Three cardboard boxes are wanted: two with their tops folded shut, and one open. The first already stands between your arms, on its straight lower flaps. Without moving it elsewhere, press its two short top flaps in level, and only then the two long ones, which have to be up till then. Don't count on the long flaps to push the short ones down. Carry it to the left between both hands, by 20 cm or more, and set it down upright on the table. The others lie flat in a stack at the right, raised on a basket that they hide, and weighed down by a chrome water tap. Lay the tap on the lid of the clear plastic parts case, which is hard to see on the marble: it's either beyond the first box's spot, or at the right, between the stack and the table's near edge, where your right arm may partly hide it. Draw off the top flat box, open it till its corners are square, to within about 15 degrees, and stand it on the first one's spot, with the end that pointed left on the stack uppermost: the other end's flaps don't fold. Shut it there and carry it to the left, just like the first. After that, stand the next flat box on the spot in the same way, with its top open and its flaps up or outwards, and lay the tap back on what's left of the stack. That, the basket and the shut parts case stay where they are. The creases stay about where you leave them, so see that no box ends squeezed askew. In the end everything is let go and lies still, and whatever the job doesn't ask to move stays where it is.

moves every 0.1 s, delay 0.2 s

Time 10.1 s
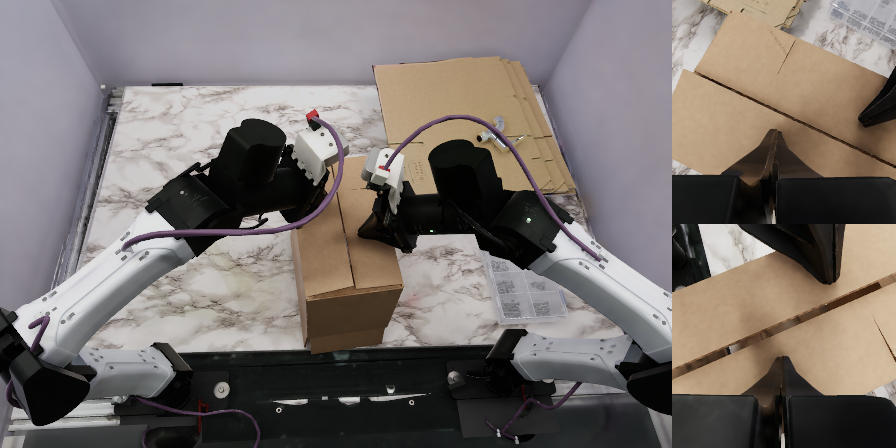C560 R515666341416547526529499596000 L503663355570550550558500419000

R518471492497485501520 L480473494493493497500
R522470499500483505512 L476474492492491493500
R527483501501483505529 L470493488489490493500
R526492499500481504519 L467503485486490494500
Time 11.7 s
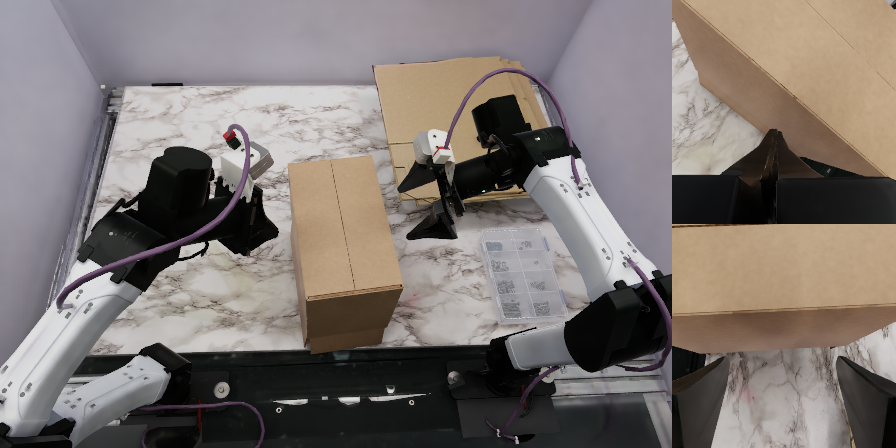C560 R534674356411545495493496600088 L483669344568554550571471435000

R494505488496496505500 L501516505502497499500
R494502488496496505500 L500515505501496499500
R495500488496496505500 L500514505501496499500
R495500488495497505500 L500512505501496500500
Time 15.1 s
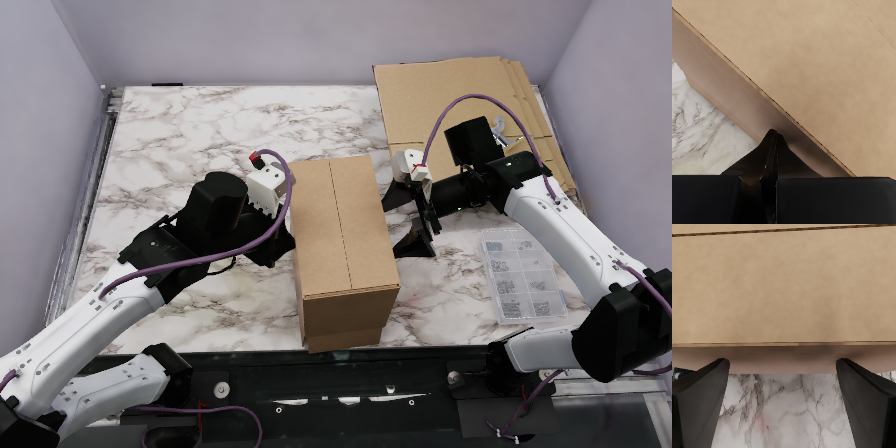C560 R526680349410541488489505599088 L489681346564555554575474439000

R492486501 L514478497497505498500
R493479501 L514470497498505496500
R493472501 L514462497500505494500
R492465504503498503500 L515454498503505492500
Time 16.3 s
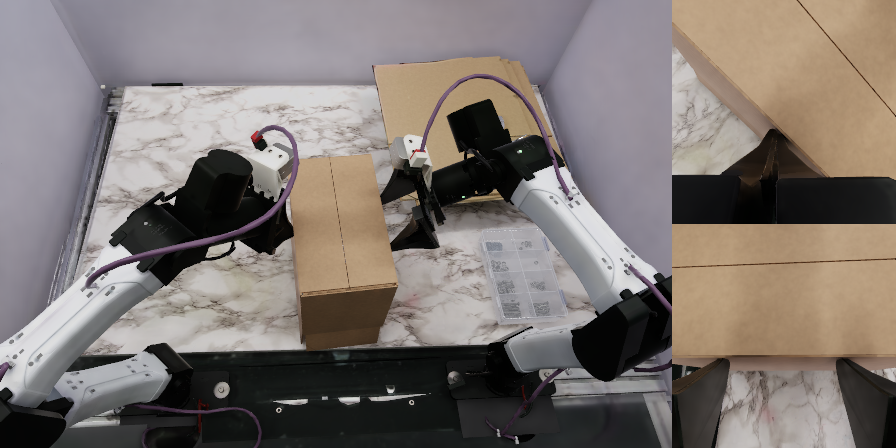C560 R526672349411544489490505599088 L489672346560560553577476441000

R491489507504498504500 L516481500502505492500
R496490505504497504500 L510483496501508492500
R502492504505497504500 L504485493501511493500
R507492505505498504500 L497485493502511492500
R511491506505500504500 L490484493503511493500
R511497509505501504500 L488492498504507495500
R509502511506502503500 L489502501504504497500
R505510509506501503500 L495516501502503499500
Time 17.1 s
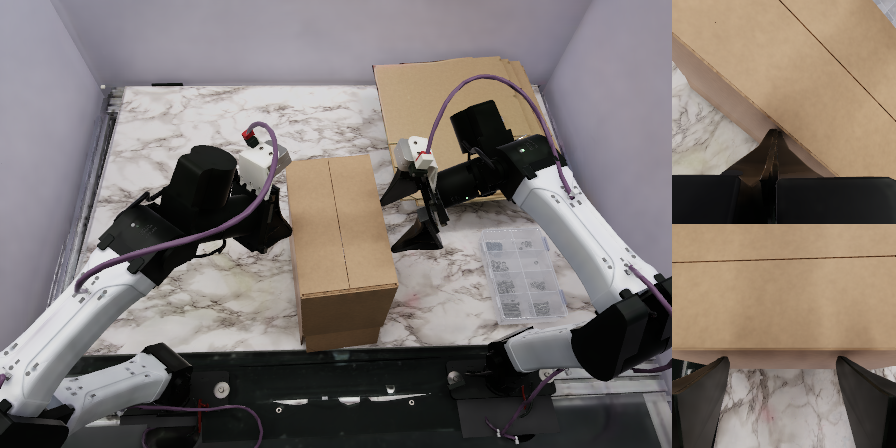C560 R527671349410542488488504599088 L487668345567555550572471436000

R502515508505501502500 L498520503
R501512510506501502500 L500514504502502499500
R501508511506501502500 L501509504503502499500
R501505510506501502500 L500505502503502499500
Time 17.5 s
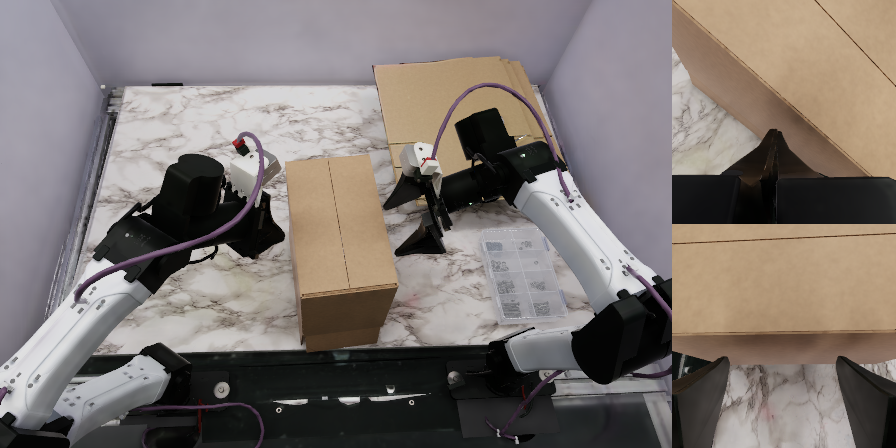C560 R529676348410542488489505599088 L485674345568555549571471436000

R502505509505502502500 L500505501502502499500
R502504508505502501500 L499505500
R502503508504502501500 L499506500
R502503508504501501500 L499507500501501500500
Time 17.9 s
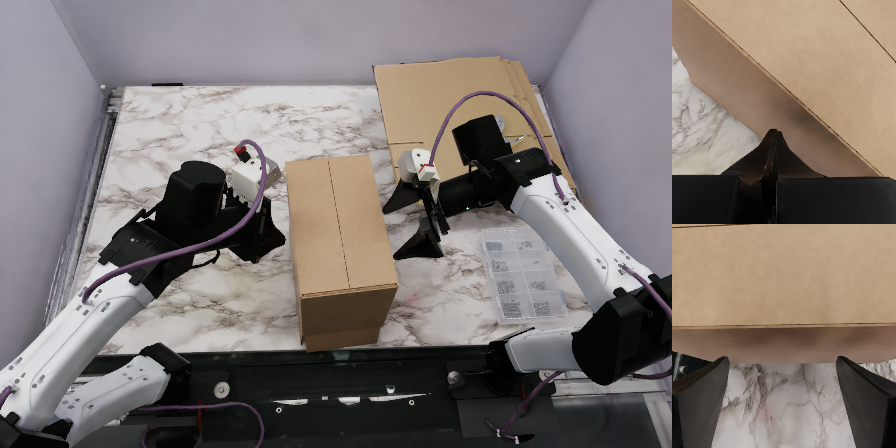C560 R529679349410542488489505599088 L485677345568554549570471435000

R502505507503502501500 L499506500
R502503507503501501500 L499503501
R501501508504502501500 L499500502
R501497509504502501500 L499498502
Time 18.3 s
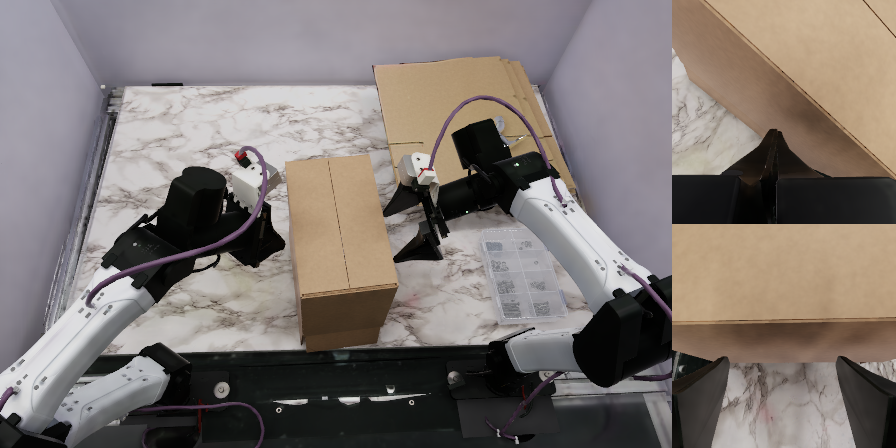C560 R529681348410542488489505599088 L484680345568555549570470435000

R501497509504502501500 L500498502
R501498509504501501500 L499498502
R501498508504501501500 L499498502
R501498508503501501500 L499499501
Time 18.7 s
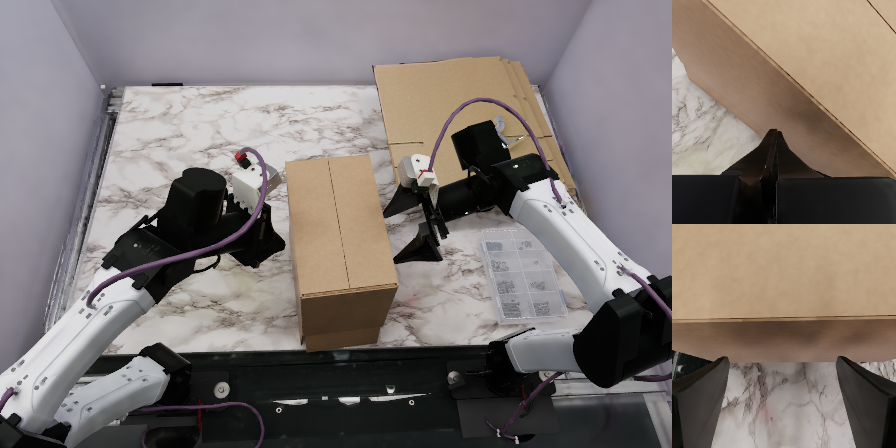C560 R529681348410542488489505599088 L484680345568554549570470435000

R501498506
R501499504
R500499502
hold
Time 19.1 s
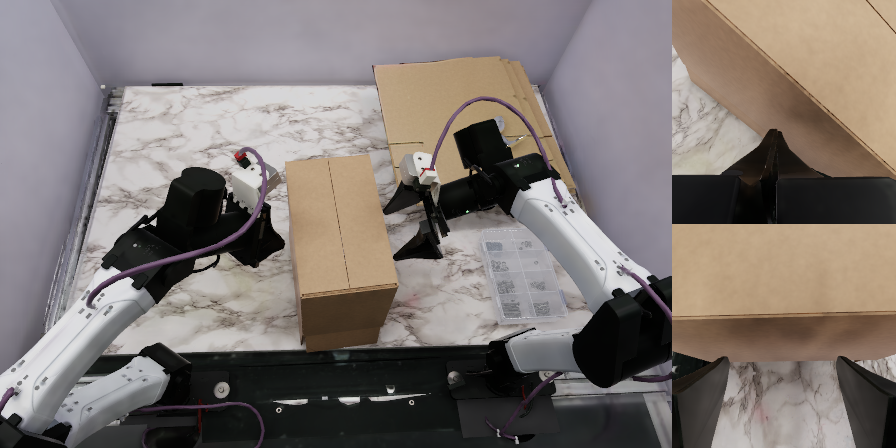C560 R530681350409541490490503599088 L484680345568554549570471435000

hold
hold
R496498502500501500500 L503499502
R492498503 L507499504500498500500
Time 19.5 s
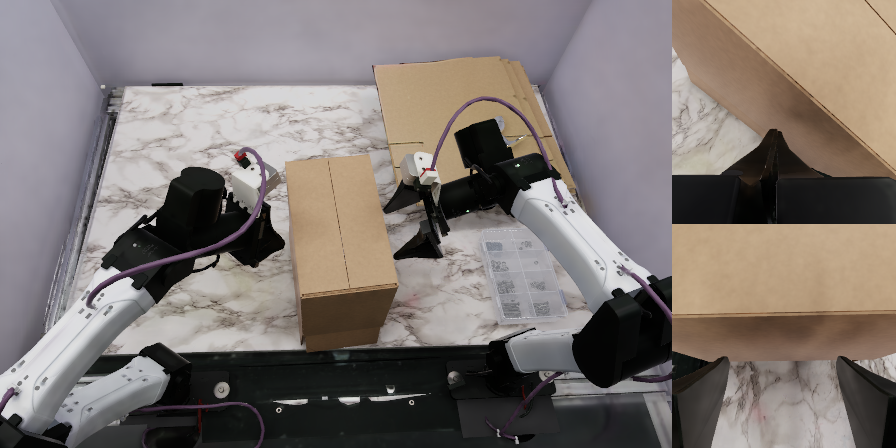C560 R530681350409541490490502599088 L484680345568554549570471434000

R489498502 L509499504
R488499500 L511500504499498500500
R489501498 L511499503
R491503498 L510498503
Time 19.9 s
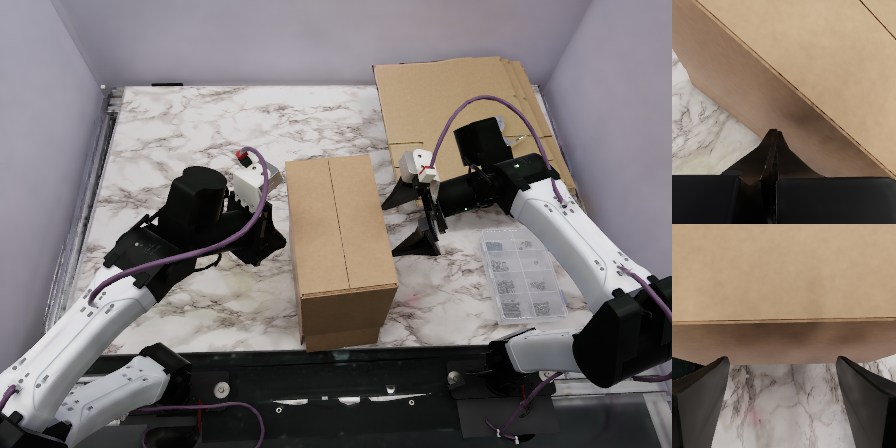C560 R528680351409540491490500600088 L485680346568554550570472434000

R493504499498502498500 L509497503
R494506499498503497500 L509496503
R493507498498503497500 L511495504
R491508498499503496500 L512495504
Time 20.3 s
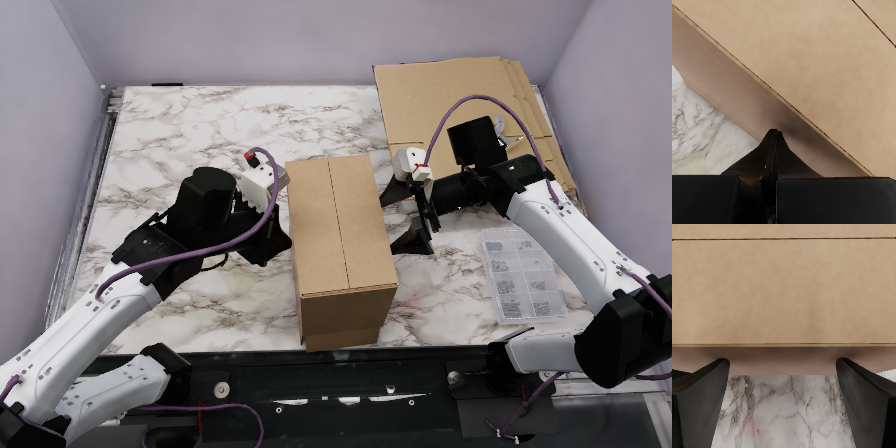C560 R525678351408538490489500599088 L487681346568554549570472434000

R491506496499502496500 L513495502499499500500
R490505494499500496500 L515493499
R492498493498499497500 L514485496498502498500
R493491492498499498500 L514478495497503498500
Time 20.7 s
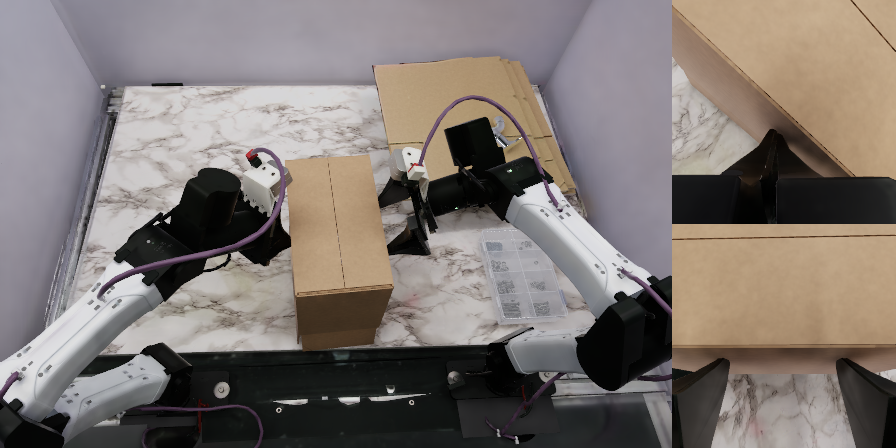C560 R524679351409540492492501600088 L487681347565555552573474436000

R494484492498498498500 L514470495497504496500
R494477493498498499500 L514463495498504495500
R493471495 L515456497502504493500
R492471497500498501500 L516453498503504492500
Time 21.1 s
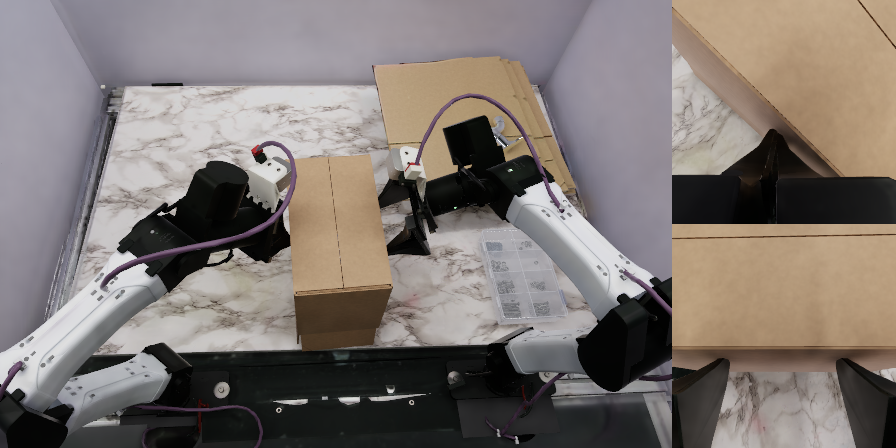C560 R524676350410542493493502600088 L487679347562560550574475438000

R493479497 L516463499502504492500
R493488497 L516473498502504492500
R492493497 L516480498501504493500
R492495497 L516483498501504493500
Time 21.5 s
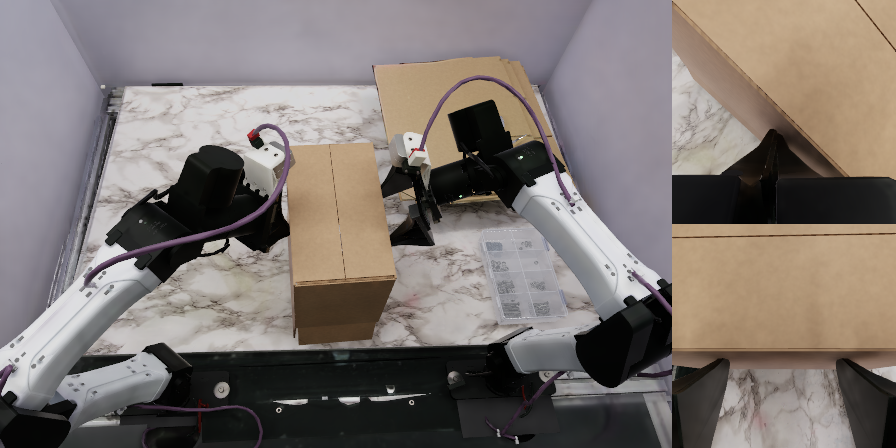C560 R524670351410542493493501600088 L487672347562559551574475438000

R492494497 L516483498501504493500
R492494497 L516482498501504493500
R492494497500498502500 L516482498501504492500
R492494497501497502500 L516482498502504492500
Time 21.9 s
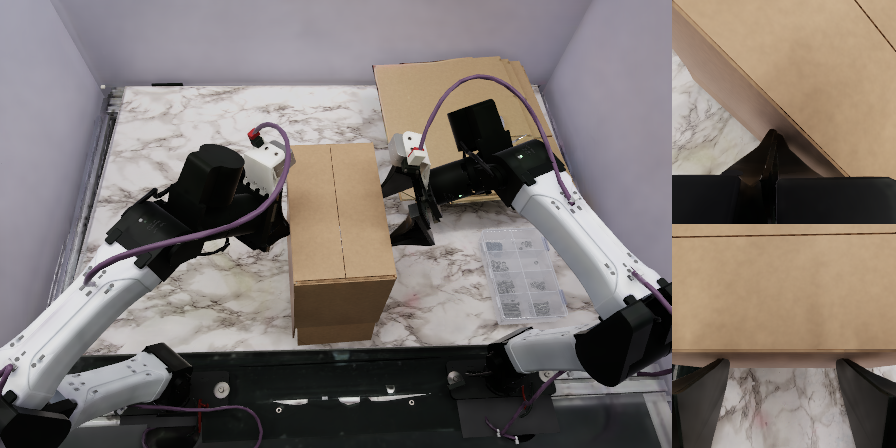C560 R524670351410543493493502600088 L487671347562559551574475438000

R492494497501497502500 L516483498502504492500
R492494497501497502500 L516483498502504492500
R492494497501497502500 L516483498502504492500
R483491509502500504500 L510482504502507491500
R473488521502503505500 L504481511502509490500
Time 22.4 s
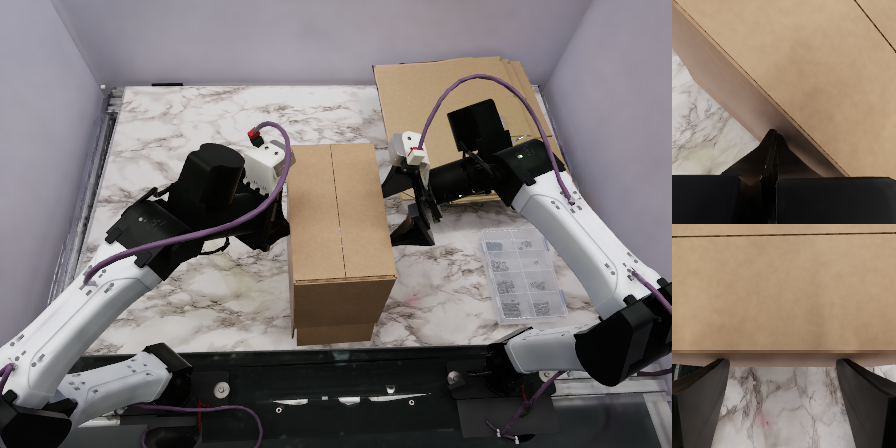C560 R524671350410543493493502600088 L487671347562560551574475438000

R466486530503505506500 L500480515502512489500
R461484535504506507500 L497480520502512489500
R461484534505506507500 L495480523503511490500
R465483530505505507500 L499480518503511490500
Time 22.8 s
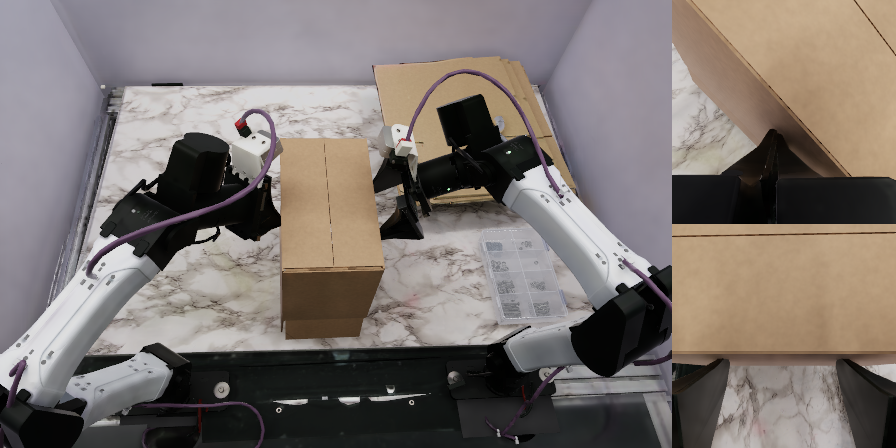C560 R520671355410543495497505600088 L482671352562559552575473440000

R464483531506504507500 L498481519502511490500
R463483531506504507500 L496482520502510490500
R464483529507504507500 L498482518502510490500
R463483529506504507500 L496484518501509491500
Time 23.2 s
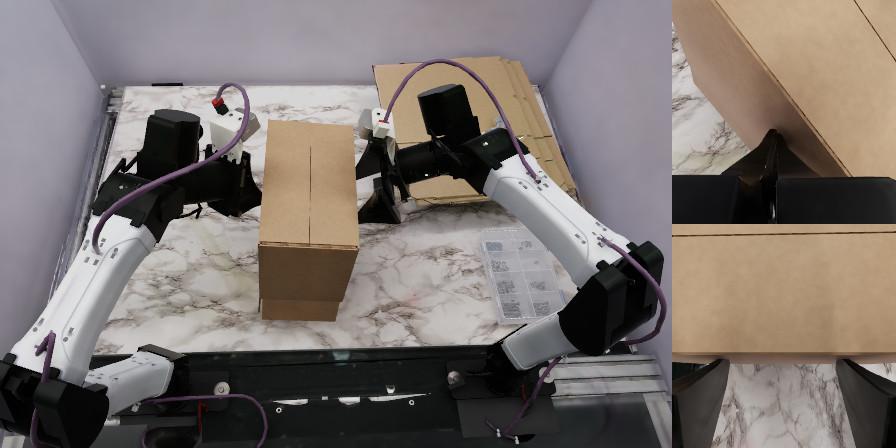C560 R512671363409541499502506600088 L475670362562557553576471442000

R462482529506504507500 L495485519501509491500
R464480527507503507500 L496485517501509491500
R462482527507504507500 L494488517499509491500
R462483526506504507500 L493489518499508491500
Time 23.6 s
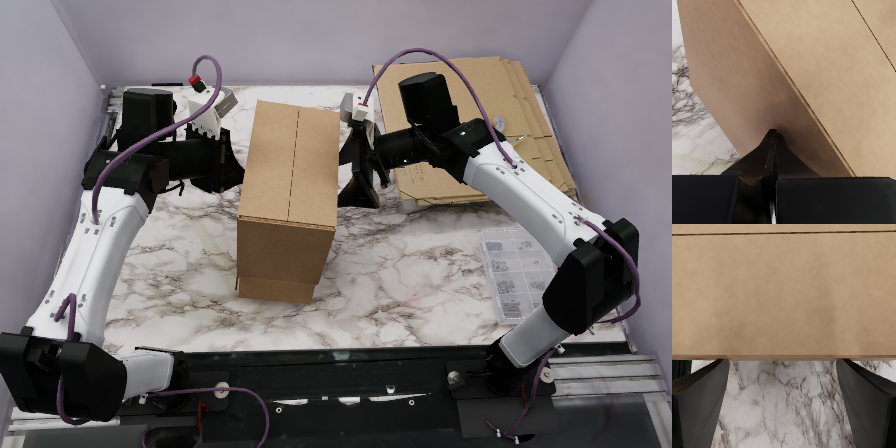C560 R504671371408540503507507600088 L467669373562555556577470444000

R465483523506503506500 L496489514498508491500
R463484524506503507500 L494491515498507492500
R462485524505503507500 L493492515497506492500
R465484520506503507500 L496492511497506492500
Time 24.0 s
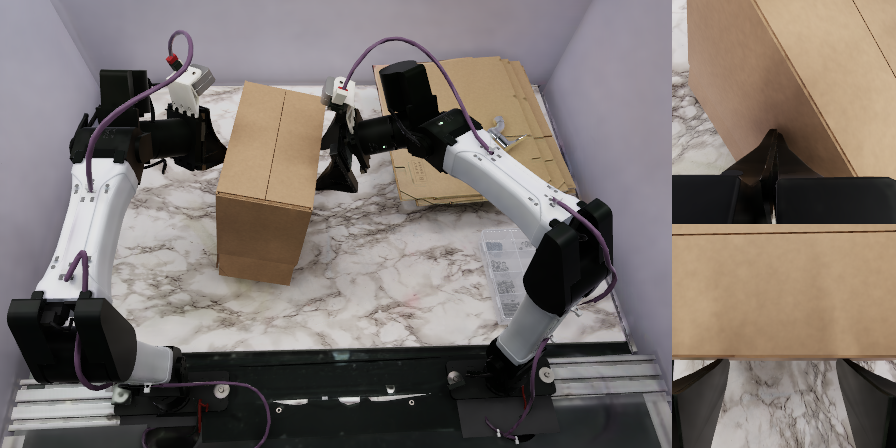C560 R497671379408539508511506599088 L459668382563553557577468445000

R463484522506503507500 L494494513496505491500
R462484522505504506500 L492496514495505491500
R466481519506503507500 L496496511495505492500
R464482521506504507500 L494498513494505492500
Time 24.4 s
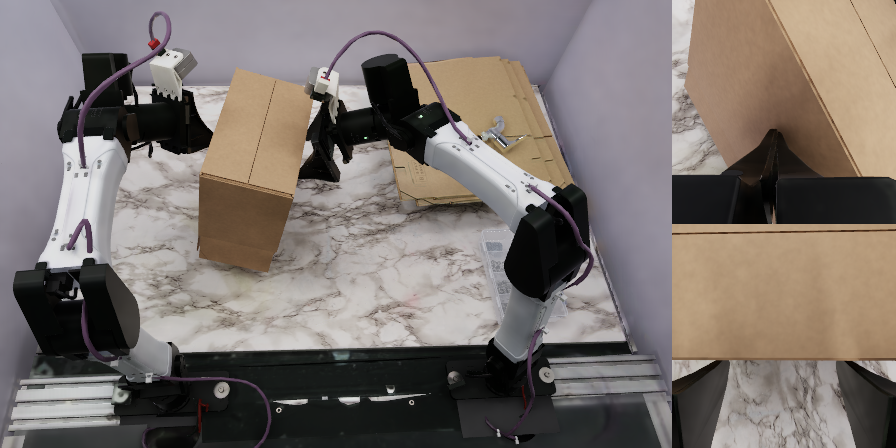C560 R490672386408537511515506599088 L452667391562551559578467447000

R463484521505504507500 L493499513493504491500
R467482519506503507500 L496497509494504491500
R464484521506503507500 L493499511493503491500
R464486521505504506500 L493500512493503491500
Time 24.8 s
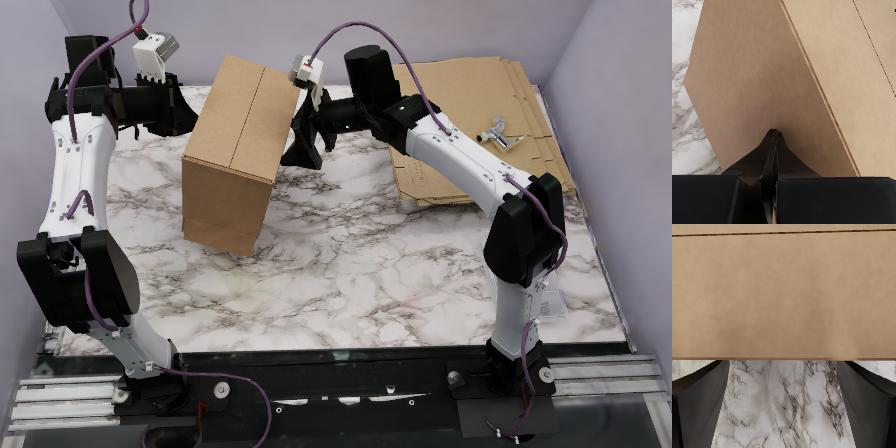C560 R482672393408536515519506598088 L445666400562550560578464449000

R468483518505504506500 L497497508494504491500
R466485519505504506500 L495499510493504491500
R465487519504505505500 L494501511492503491500
R468485517505504505500 L497498509493504491500
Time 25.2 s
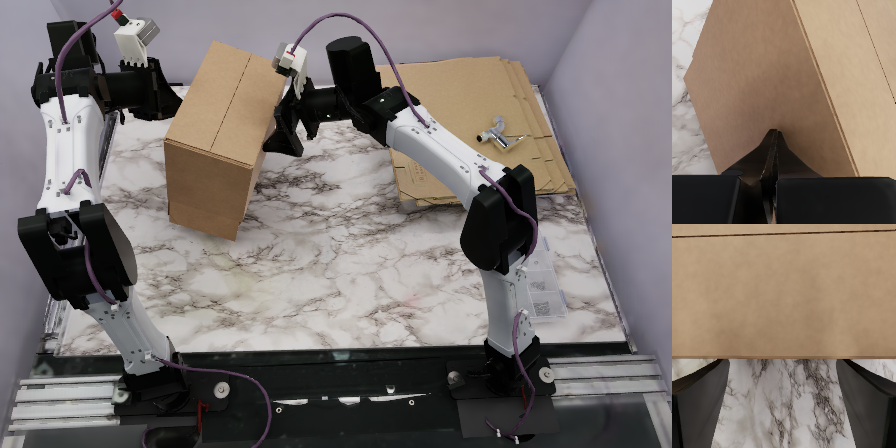C560 R475673400408534519522506597088 L437667408561549562579462452000

R468488517505504506500 L496503511494503491500
R469492515505503506500 L497506510494504491500
R472489513505503506500 L500503508495504492500
R476494507506502506500 L504509503496504493500
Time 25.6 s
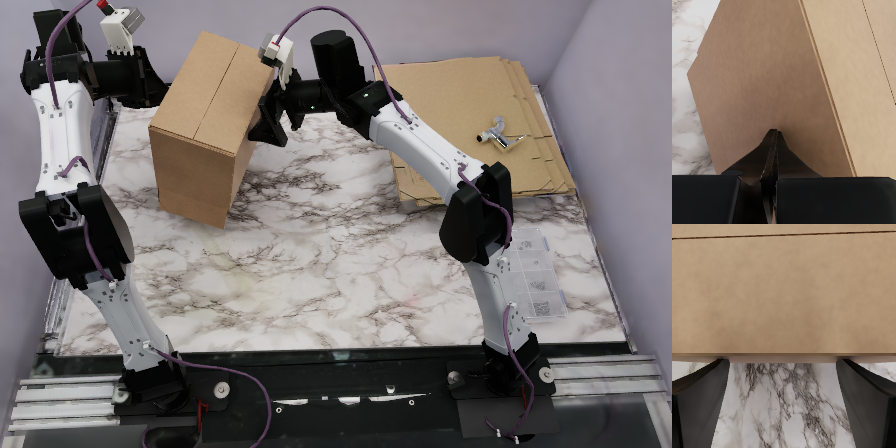C560 R468672406407531522525504597088 L431667416560548564580461454000

R481498501506501505500 L509516497496504494500
R485500498506500506500 L512519494497504494500
R486504497506500505500 L513520492497504494500
R487503496505500505500 L514513491497505495500
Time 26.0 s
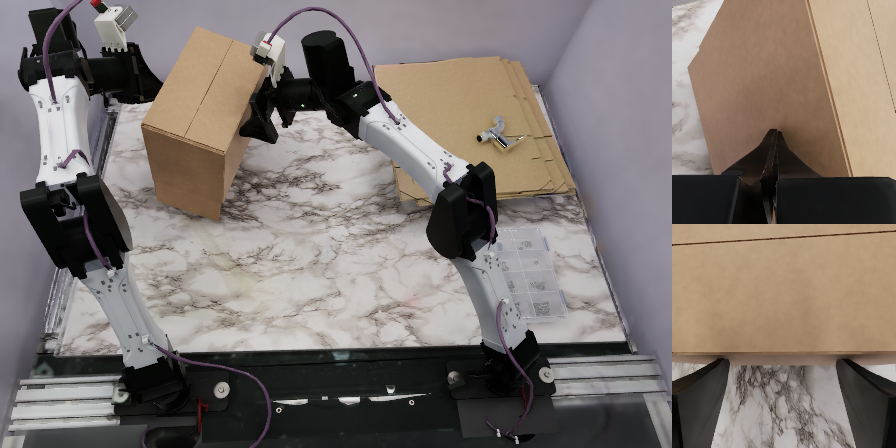C560 R464675410407529524526503596088 L427671420560547564580460454000

R488495495505500505500 L515504488498505495500
R490492494505500504500 L516502486497505495500
R492494492503500503500 L517504485496505494500
R493497491502500502500 L518506484494505494500
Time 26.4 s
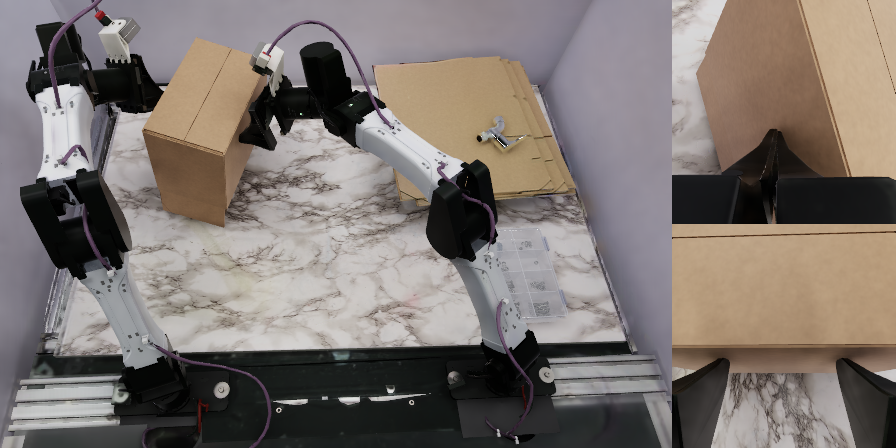C560 R463680411407528524526503597088 L426677421560547564580460454000

R494500491 L520508483493505494500
R495500491 L520510482492504494500
R495496491 L519510481491504494500
R495492492 L519508481491504494500
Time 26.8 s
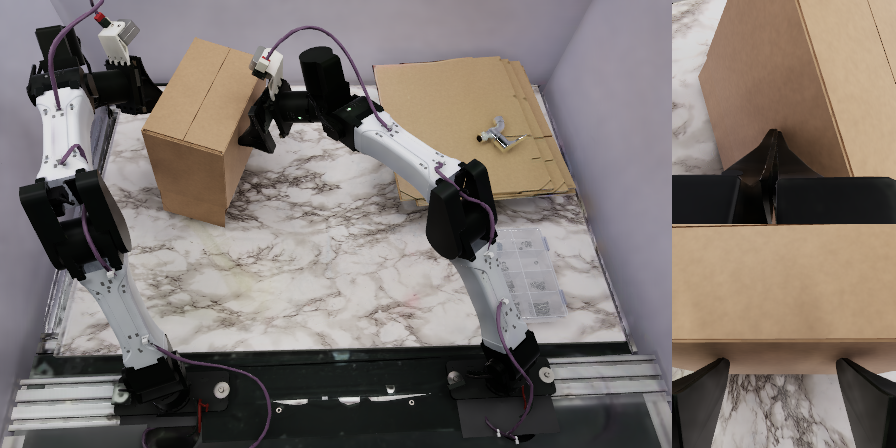C560 R463683411407528524526502597088 L426678421561545565579461453000

R496487493 L519506482491504494500
R496486493502501502500 L519506482491504494500
R496486493502501502500 L519506482491504494500
R496486493502501502500 L519506482491504494500
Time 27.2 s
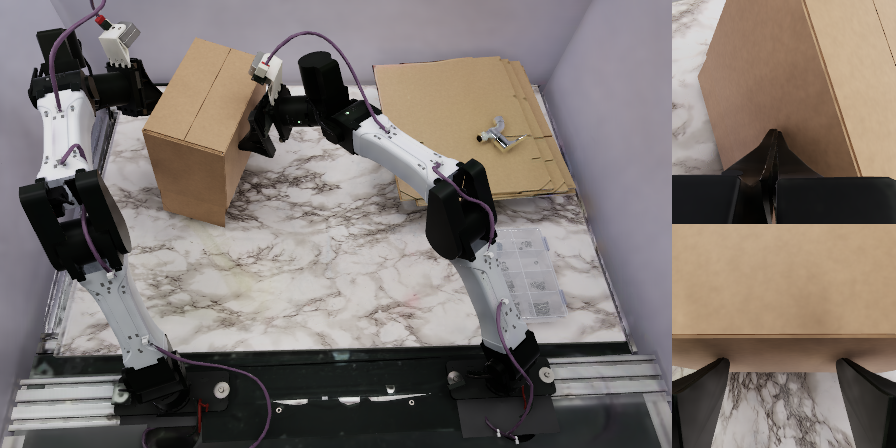C560 R463685410407528524525503597088 L426678421561545565579461453000

R496486493502501502500 L518506482491503494500
R496486494 L517506484491503495500
R496486496502500502500 L517505485491503495500
R496487497503500503500 L517505486491503495500
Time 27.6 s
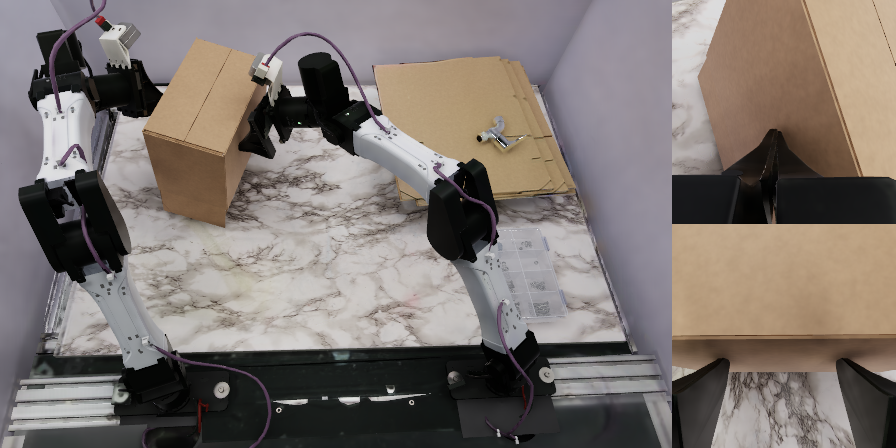C560 R463685409407529524526503596088 L426679420561544565579461452000

R496487498503500503500 L516504487492503495500
R496487498503499503500 L516504487492503495500
R496487499503499503500 L516504487492503495500
R496487500503499503500 L517504486492503495500
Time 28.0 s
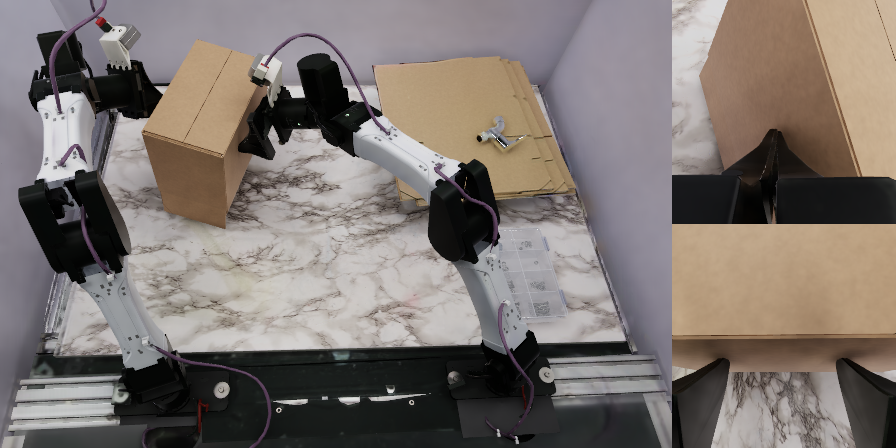C560 R463685409408529525527504596088 L426679420561545565579461453000

R496487500503499503500 L517504486492503495500
R494488500503499503500 L514507487492504495500
R492489501503499502500 L511508488492504495500
R490488502503499502500 L508510488492504495500
R488488502503499502500 L506511489492504495500
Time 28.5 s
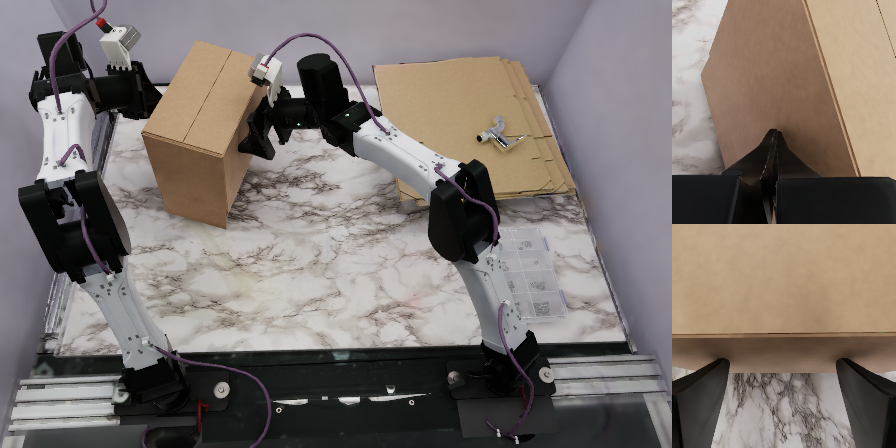C560 R463685409408530525527504596088 L426679420561545565579461453000

R487489504503499503500 L506512491492504494500
R487495505503499502500 L506512493493504494500
R488504506 L506511494493504494500
R487505507 L505510496494503495500
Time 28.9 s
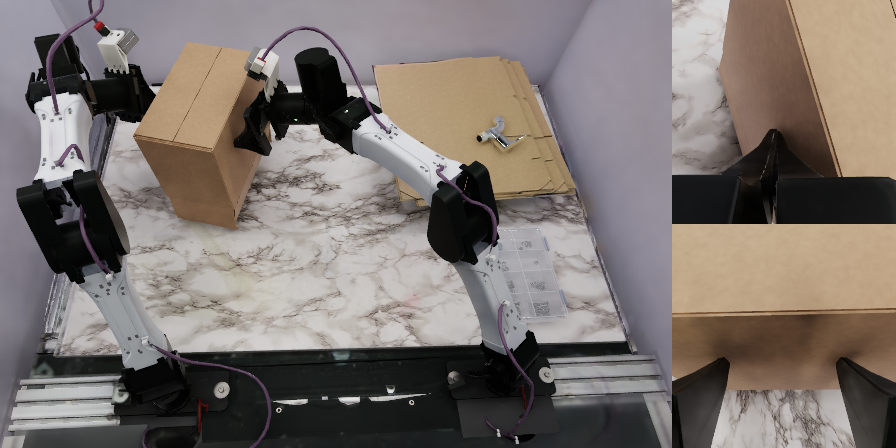C560 R461680408407528525526503596088 L424681419562546564579459453000

R487505509 L505509497494503495500
R489504508503500502500 L507507497495503496500
R491505508503500502500 L508506497495503496500
R491505508503500502500 L509506497495502496500
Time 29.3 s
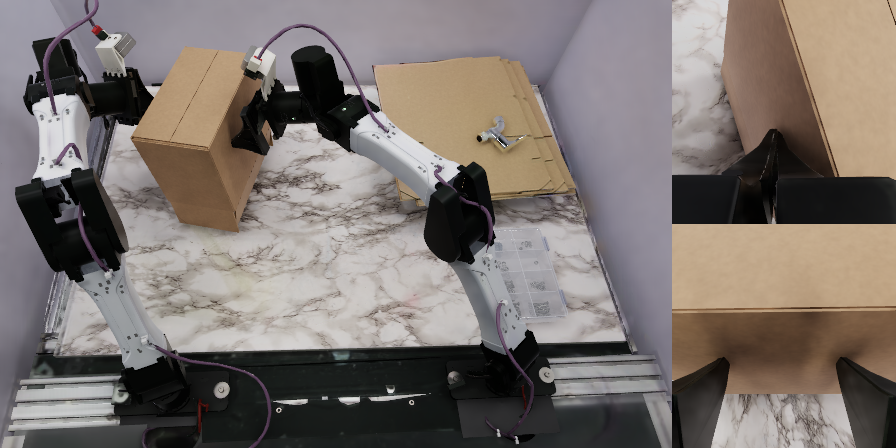C560 R460680407407529524526503597088 L423682419563546563578458454000

R491505508502500502500 L509506497495502496500
R491505508503500502500 L509506497495502496500
R491505508503500502500 L509506497495503497500
R491505508503500502500 L509506497495503497500
R500504506504499503500 L500506495493503496500
R509503503505499505500 L492506494491503495500
R523504499505498504500 L486495496489499494500
R537501494503498502500 L480483496489495493500
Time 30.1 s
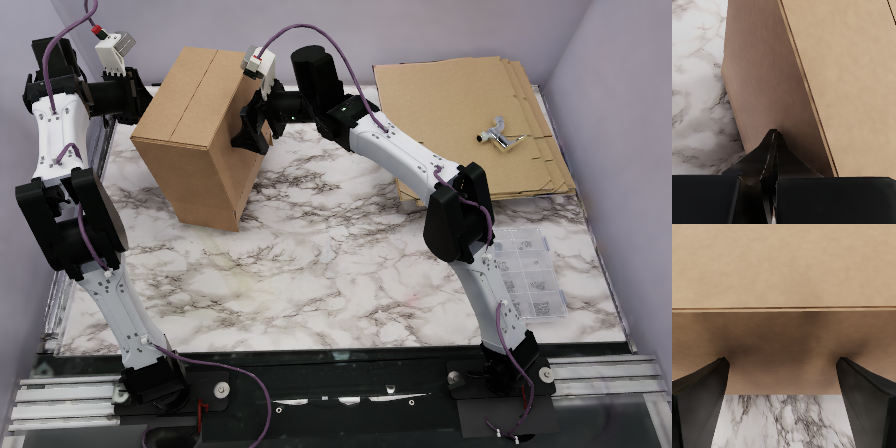C560 R460681408407527524526502597088 L423682419564547561577457453000

R544491498503500502500 L479469498492491496500
R547486504503502501500 L479461497494488498500
R550489512502504500500 L481460497494486499500
R540499516501504499500 L485477498493489499500
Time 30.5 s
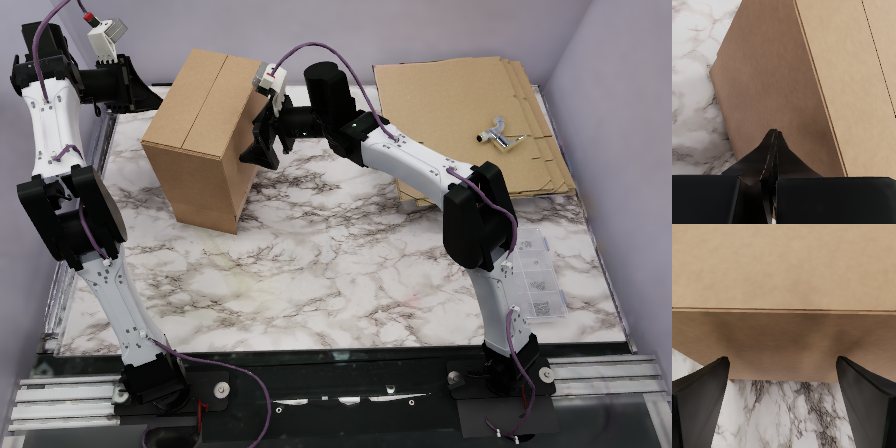C560 R467679400405524520521503598088 L421672420565545561576452456000

R544508517498508497500 L486479497496489502500
R548513518497512496500 L486481496499490504500
R550515518496514495500 L486483496500490506500
R555510524495521496500 L493479486505493509500
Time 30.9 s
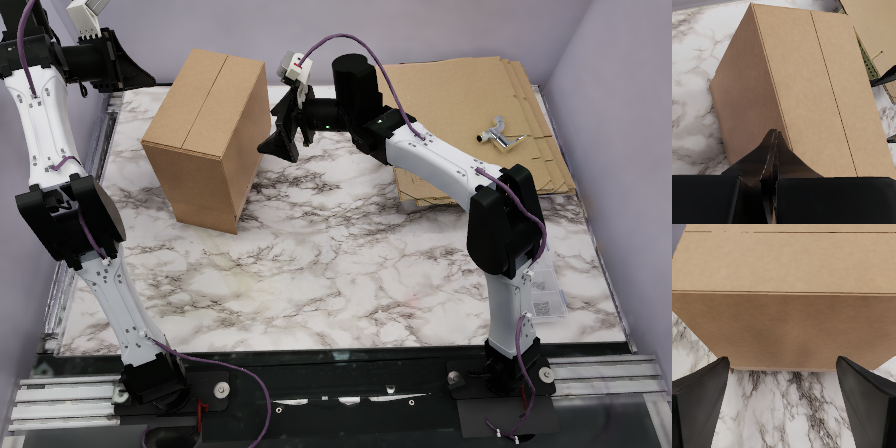C560 R475675400405522523523501597088 L421662419563544565577452458000

R556508530495527497500 L500476476510496512500
R559513530493532497500 L507478464510498512500
R562517531491534496500 L509478462512499514500
R550517529493528496500 L503484478511499512500
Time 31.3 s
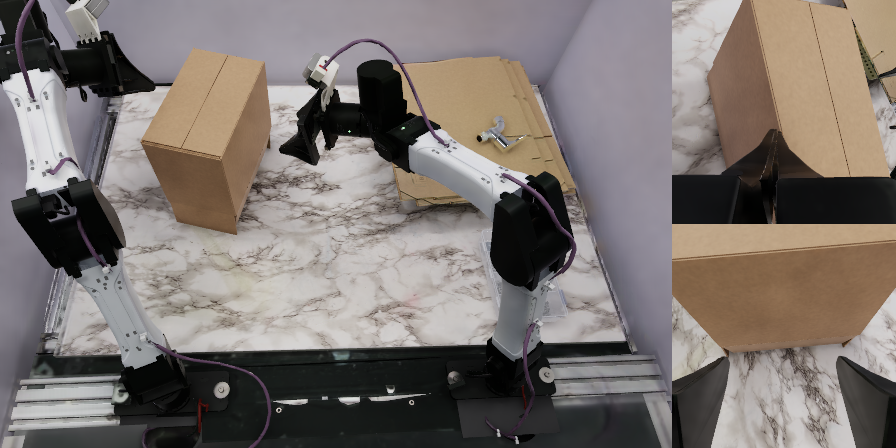C560 R486675400409524534536503593088 L423660414560545566579453460000

R552517529492528496500 L504493480508499512500
R554519528492529496500 L504499480507498511500
R562523526490532496500 L508503472505499511500
R567521527490534496500 L511496467507499512500
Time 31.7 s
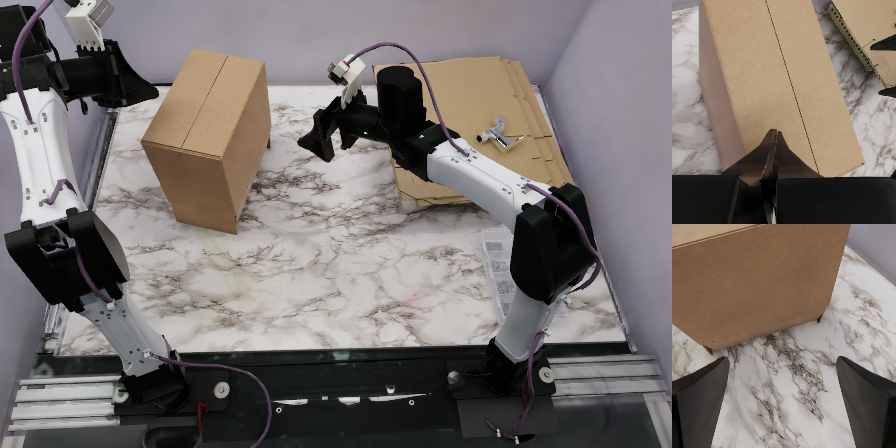C560 R496674403419526552555507583088 L428654403559543568580462454000

R568519526491535496500 L512488467510499514500
R568520525490535495500 L511490467510499514500
R568524523489535495500 L510494468509499513500
R569527521488535494500 L509497469508499513500
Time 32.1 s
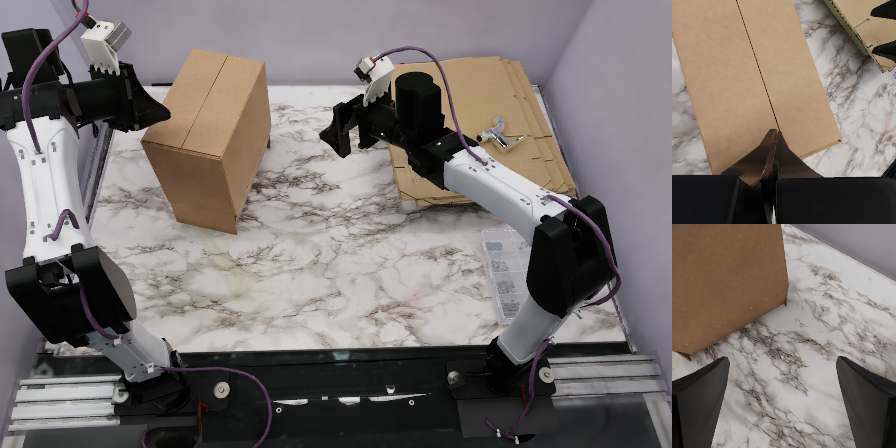C560 R510674407436529571576511564088 L437653389559543568580470449000

R571530520487535494500 L508500470506498512500
R572530518487536494500 L509499470506498512500
R572529516487536494500 L509499470506498512500
R573528514487536494500 L509500470506497512500
